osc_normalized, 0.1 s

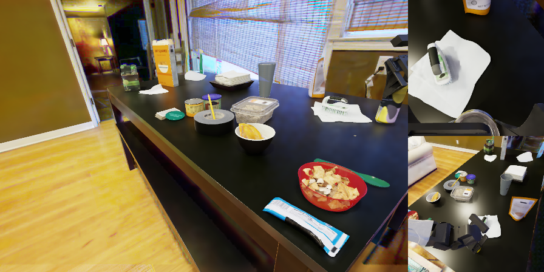R 292 -410 103, 63 -28 -73, -42 -91 -2, 52. Camera 157 510 324, 72 -53 -45, -61 -79 -6

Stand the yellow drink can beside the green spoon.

[-0.013, 0.157, 0.015, -0.010, -0.008, 0.010, -0.12]
